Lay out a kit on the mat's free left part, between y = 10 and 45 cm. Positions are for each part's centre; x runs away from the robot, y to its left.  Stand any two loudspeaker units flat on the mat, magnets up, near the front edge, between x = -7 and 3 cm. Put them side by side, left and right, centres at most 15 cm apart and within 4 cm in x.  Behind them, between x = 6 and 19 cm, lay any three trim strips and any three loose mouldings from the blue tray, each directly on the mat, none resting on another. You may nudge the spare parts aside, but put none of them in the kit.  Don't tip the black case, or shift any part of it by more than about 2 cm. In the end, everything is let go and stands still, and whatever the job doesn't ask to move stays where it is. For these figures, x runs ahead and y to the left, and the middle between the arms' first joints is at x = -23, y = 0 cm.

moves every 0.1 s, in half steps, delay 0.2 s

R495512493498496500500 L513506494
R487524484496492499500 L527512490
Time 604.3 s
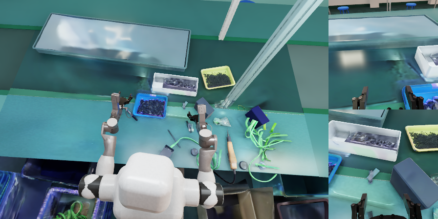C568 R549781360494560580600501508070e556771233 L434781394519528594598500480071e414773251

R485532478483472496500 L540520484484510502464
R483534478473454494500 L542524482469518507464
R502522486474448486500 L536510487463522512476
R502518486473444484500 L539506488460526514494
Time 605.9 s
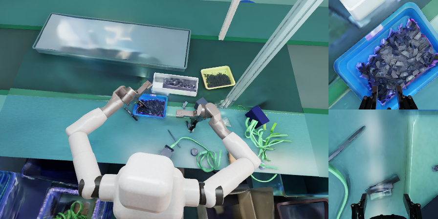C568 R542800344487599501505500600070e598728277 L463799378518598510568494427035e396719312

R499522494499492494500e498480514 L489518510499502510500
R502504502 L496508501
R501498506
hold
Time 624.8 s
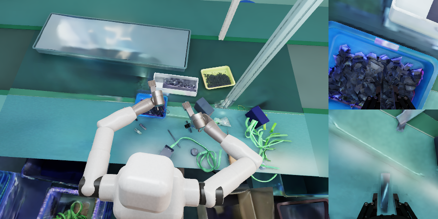C568 R542810346493598519593499537029e599726276 L483807383494596526597500525022e429726316

R503512506 L503520493
R501504506500500500480 L500508498500498500485
R502502502500500500480 L500502500500500500485
R500502498500500500488 L500502502500500500492
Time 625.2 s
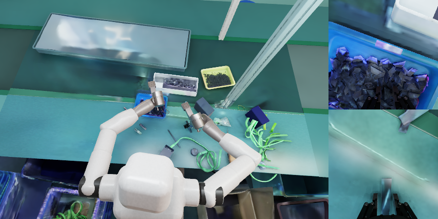C568 R542813346493598519593500537021e599725278 L483811383493596526597500525015e431730315

R500500500500500500494e503482508
R500494500500500500494e503476510 L500494502e497510496
R502490500500500500494 L500490500e495510497
R502472502 L504474497
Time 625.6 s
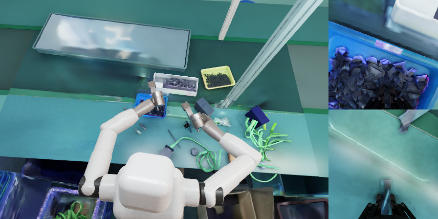C568 R541813346493598519593500537016e599724279 L483810383493596527597501525009e431730315

R503454504 L500458500
R503448508 L499452504
R503452508 L501454506
R503470508e507474503 L501472504
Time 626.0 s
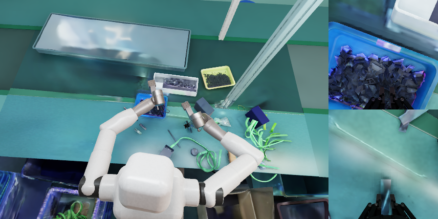C568 R541807345492598518593500537016e600720279 L483804383493596526597501525009e430730315

R503486508e503480506 L501488504
R503494504 L498498502
R503496504 L496498503
R502496502 L496498503
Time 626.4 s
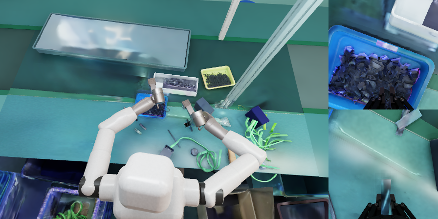C568 R541803346492598518593500538016e601717279 L483801383493596526597500525009e429728315

R502496502 L498498502
R500498502
hold
hold
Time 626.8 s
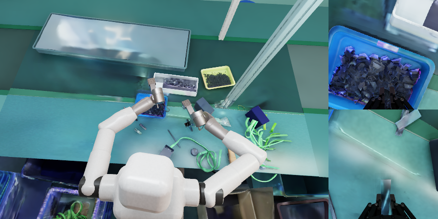C568 R542803346492598519593500537016e601717280 L483801383493596526597500525009e427728316

hold
R492488499 L491488495500508500500
R483476496 L480476491500516500500
R448474493507496503490 L472478490502538500500
R422476491513492506490 L472486490502556500500
R398484481509486507490 L470494486500564502500
R389492476505482503490 L470494486500566502500
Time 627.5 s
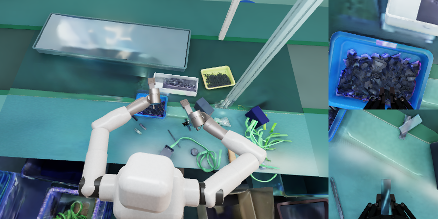C568 R536799345492597522593499537016e599717281 L480797381499596527600499505009e419726316

R385498477502476502490 L456496478500566500500
R387500474500470502490 L441496470500566500500
R389500474498470500490 L408500453500534500500
R389500476498470500490 L390502437498502500500
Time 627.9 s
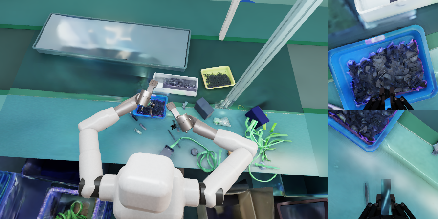C568 R515797342487596524587500550016e592719289 L473796378512596525590500457009e403723313

R388498478500470502490 L381504433498486500500e390472439
R390498478500470502490 L383502434500480500500e399466432
R389500476500472500490e420492550 L379502435500476502500
R389502476500474500490e414488547 L381504433500474500500
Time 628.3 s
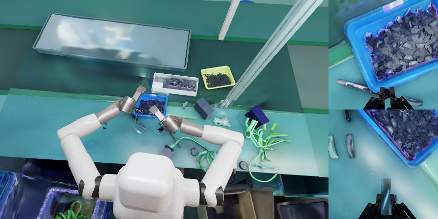C568 R493797337482596521575500566016e579722299 L452796366513596525589500455009e382720302

R390504480500474500490 L383510430498472500500
R392508480500474500490 L383512430498470500500
R391516476500478500490 L383514430498468500500
R393522471498482500490e400498519 L381518431498468500500
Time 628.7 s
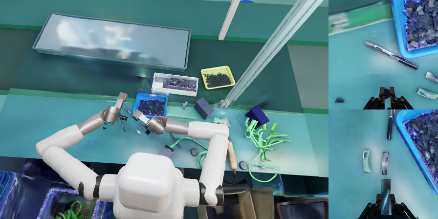C568 R468797333478596517559500580016e560721308 L425797352507596527597500476009e364714283

R405534474498502498490e400504511 L385530432498478500500
R419540486499520496490 L389540434496488501500
R445546484498518498490 L417550446494496503500
R467546485498510498490 L444556462494500503500
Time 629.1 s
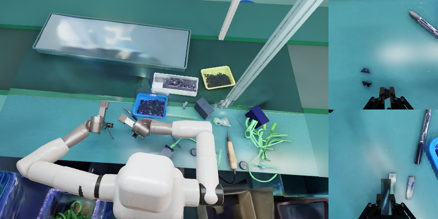C568 R450803330479596517561499579016e543723310 L402802340503596528600499491009e356709266

R487538492498506498490 L472548478
R491528493 L484538488
R495516495498500500514 L495522495500500500511
R497508494498500500512e501516494 L499510494500500500511
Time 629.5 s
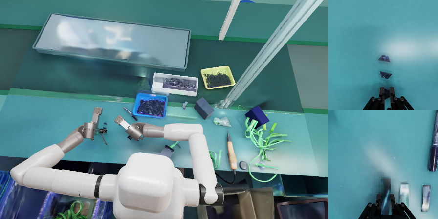C568 R446811329480597517565500576016e535728308 L395811335502596526600500491009e354707261

R497502494500500500508e501514494 L499504496500500500508
R497502494
R497500496
R497500496
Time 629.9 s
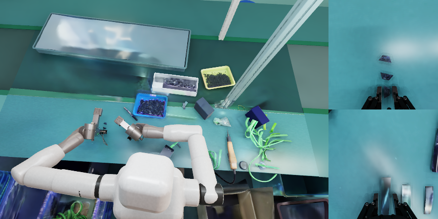C568 R445812328481597517565499576026e535729307 L395812335502596527600500491019e354707261

hold
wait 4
R508480501500498500500 L500492500
R514462500500496502500 L500484500
R548442507502482502500 L497474505500502500500
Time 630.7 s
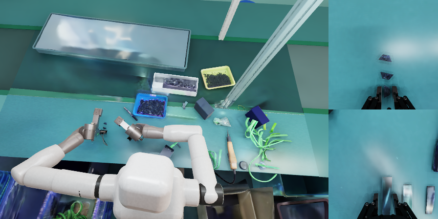C568 R445811327480597516564500577026e538728308 L395812334502597526600500491019e354707261

R580432508502468502500 L496466511502504500500
R607432514504488501540 L489458520504510499500
R619438513504510501540 L483452525506514499500
R621444508502512500531 L471450535508518499500
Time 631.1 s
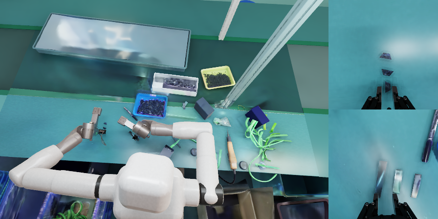C568 R459799327477596514554501584039e552722309 L394806335504597526599500487019e354705258

R621446508502508500512e611438473 L465450538510522499500
R622450506502502500500e614438461 L461452538510518499500
R628454503502496500500 L463456538508516499500
R629466497502494500500 L468462533506512499500
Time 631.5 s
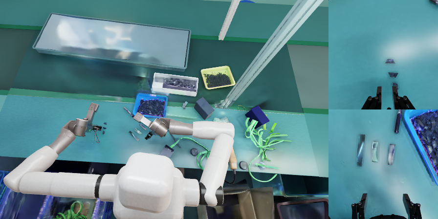C568 R480789327477596515558501581069e572714305 L389798340509595530596500473019e353702255

R628474489502494500500 L474468528504506499500
R628492477500494498500e598470400 L479474523
R627506467500494500500e589466390 L483478521
R625520457500494498500 L492486513
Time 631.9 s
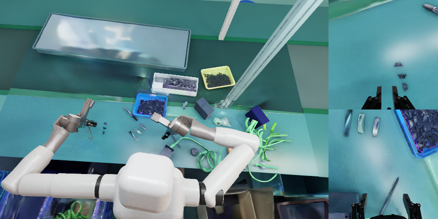C568 R505783325476596514553500585069e594709289 L384792345512594531594500465019e353701253

R620530450500496498500 L497492508
R610538437498496498500 L499496506
R605544430 L499496506
R594550425493498491500
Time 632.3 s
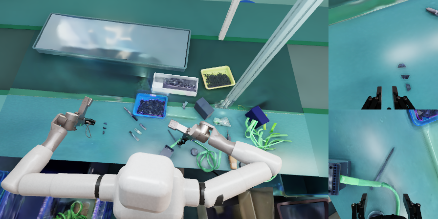C568 R531789315476596513547499588069e610704264 L382790347512594532594500466019e353701253

R588554422489498481500
R556552443492500485500
R532550459493502493500
R517530479
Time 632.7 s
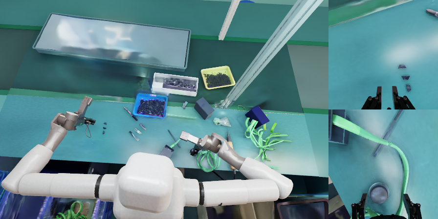C568 R548799302484598509546499589069e613704247 L382790348512594532594500466019e353702253

R509512491
hold
hold
R498518502
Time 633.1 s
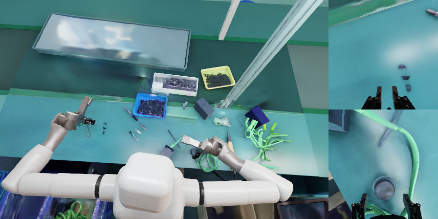C568 R550802299485599507546500589069e613704247 L382790348512594532594500466019e353702253

R492534503
R493538497
R497534494
R501526496
R502520498
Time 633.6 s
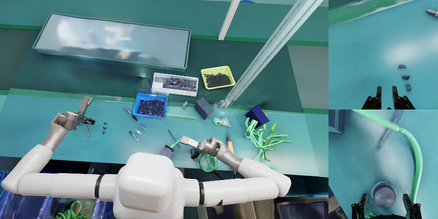C568 R549809300486599508546500589069e613705250 L382790348512594532594500466019e353702253

R500510498498500498460
R500504498498500498460
R500502500500498500473
R500502500500498500482
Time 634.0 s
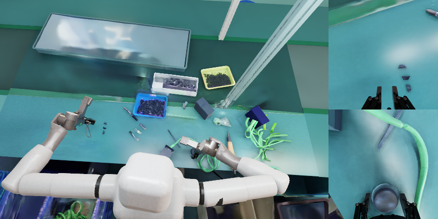C568 R549811300486599507546500589048e613706252 L382790348512594532594500466019e353702253

R500502500500500500482
R500502500500500500482
R500498500
R500492500
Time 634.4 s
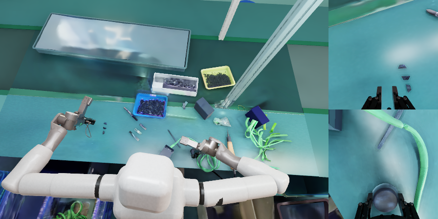C568 R549811300486599507546500589048e613705252 L382790348512594532594500466019e353702253

R500474502
R499458504500500500484
R498452512502500500484
R498454512502500500484
R499474510
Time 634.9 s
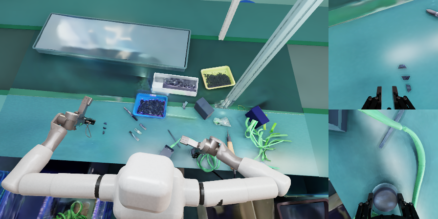C568 R549805300486599506545501589047e613705250 L382790348512594532594500466019e353702253

R501490508
R500498502
R500498502
hold
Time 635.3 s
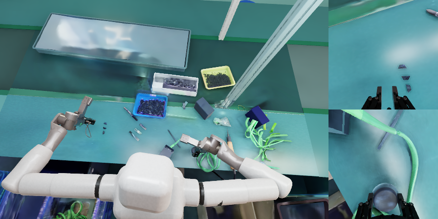C568 R548802301486599506545501589047e613704249 L382790348512594532594500466019e353702253

hold
R492482511502500502490
R483464519503500506490
R454450547508498513490
R431444569511496521490
R415444579510492513490
R408450576505492503490
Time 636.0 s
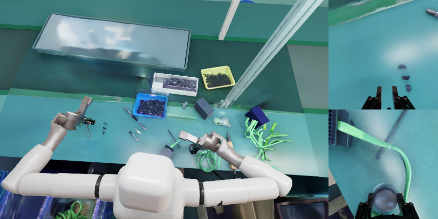C568 R540793308477597510544502590047e612703255 L382790348512594532594500466019e353702253

R388454565504488501490
R383460554504488499490
R373474531502488500490
R367484518500486502490
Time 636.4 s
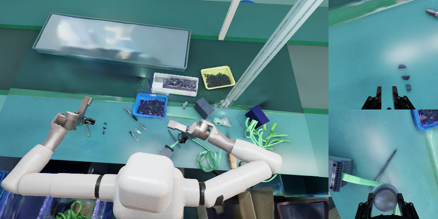C568 R522784320475596511541500591047e606703273 L382790348512594532594500466019e353702253

R364500494498486502490
R364510486500488500490e398516592
R366526469498486500490e391510583
R374532468500486500490
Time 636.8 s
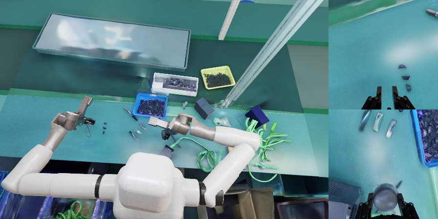C568 R493782322474596509533501594047e586707296 L382790348512594532594500466019e353702253

R379540459500488500490
R380546453500488500490
R381550447498488498490e376508537
R381550449498490498490e371502527
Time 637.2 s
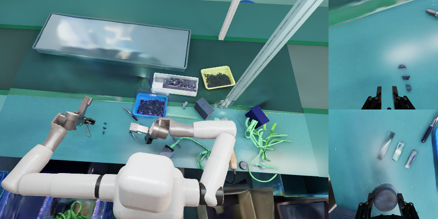C568 R468789316473596508525499597047e564711308 L382790348512594532594500466019e353702253

R390552456501490496490
R394558455499492496490
R419560459497494496490
R445558472497496494490
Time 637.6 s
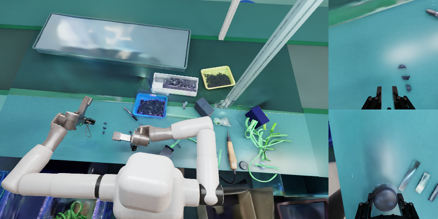C568 R445799307474596505519500598047e541715312 L382790348512594532594500466019e353702253

R473548484
R488536490
R497520494500500500516
R497510494500500500516
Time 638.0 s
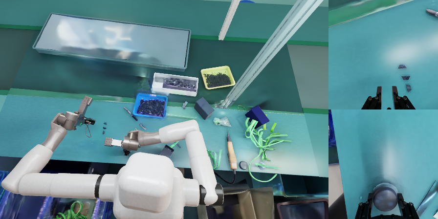C568 R438808304476597504518500598047e530720310 L382790348512594532594500466019e353702253

R497504496500500500513
hold
hold
hold
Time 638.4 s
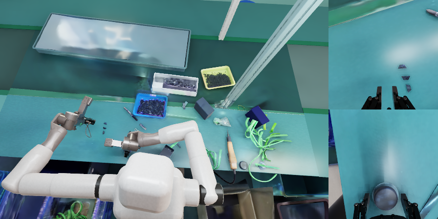C568 R438809303476597504518500598061e529721310 L382790348512594532594500466019e353702253

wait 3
R509480505
R516462510
R545440534501500506500
R572428550503500508500
R598430562503502504508
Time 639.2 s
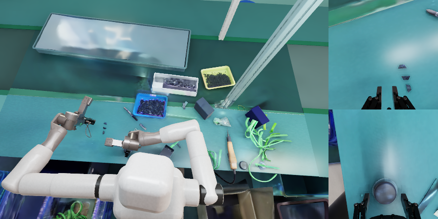C568 R442804304475597503517501599061e536717311 L382790348512594532594500466019e353702253

R604436559502502502508e607418502
R612446560502504502506e608414490
R618450559
R625458552
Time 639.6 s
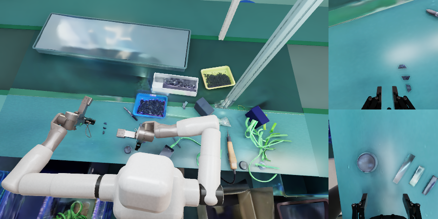C568 R462792315472596504518501598069e556705311 L382790348512594532594500466019e353702253

R628462544
R630470533e603442442
R632474529502506500500e597446433
R635480523502506498500
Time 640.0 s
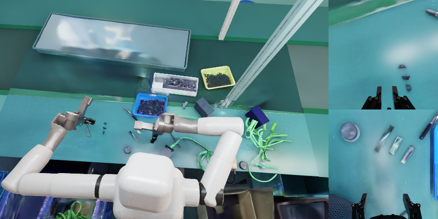C568 R487785323472596504518501598069e578694303 L382790348512594532594500466019e353702253

R636484516
R635486508
R636488502500506500500
R633488496500506502500e576516388
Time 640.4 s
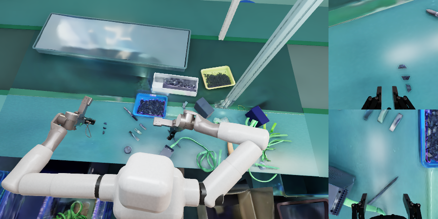C568 R514782326473596505519500598069e595688286 L382790348512594532594500466019e353702253

R632488493e569534381
R629488487500506502500
R627486483500506502500
R627484481500506502500
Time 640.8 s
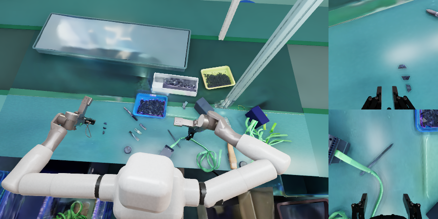C568 R541781324474596505520500598069e609691264 L382790348512594532594500466019e353702253

R626484479502508500500e519568384
R624486476502508500500e508570392
R625490467500506500500
R627500457498506498500
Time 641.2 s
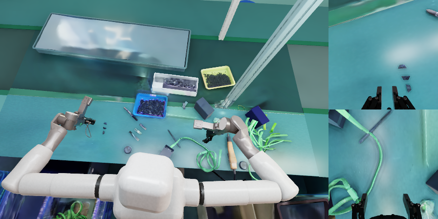C568 R567778319475597506522500598069e613701242 L382790348512594532594500466019e353702253

R623502454499506496500
R618508448499506496500
R618520434497506494500
R612534421495506495500
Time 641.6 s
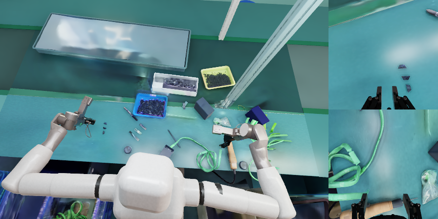C568 R588778312477597507523499597069e612707228 L382790348512594532594500466019e353702253

R605540420495504495500
R597548417497504496500e486466458
R589556416e489456465
R583566405493504497500
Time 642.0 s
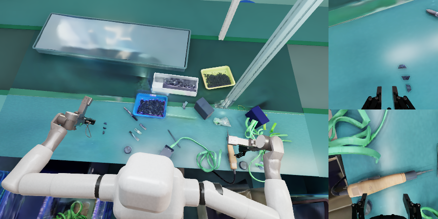C568 R612785297480598507524498597069e609704216 L382790348512594532594500466019e353702253

R573572408496506499500
R549566432
R531556453e506478515
R513530478e507480517
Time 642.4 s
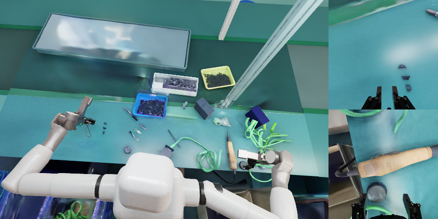C568 R627799281481598506526499597069e608699212 L382790348512594532594500466019e353702253

R504510485
hold
hold
hold
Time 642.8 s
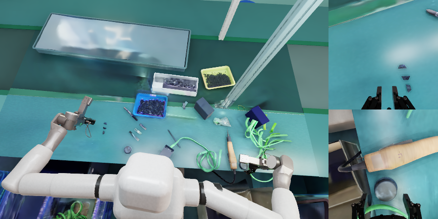C568 R628803278481598505527500596069e608697214 L382790348512594532594500466019e353702253

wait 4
R496516503
R493532505
R496538501
R499534496
R501526496
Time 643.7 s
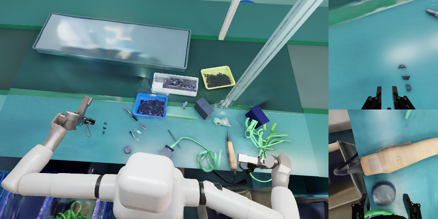C568 R627807279481598506527499596069e609697216 L382790348512594532594500466019e353702253

R499518496
R500510498498498500463
R500506498498498500463
R502502498500500500475
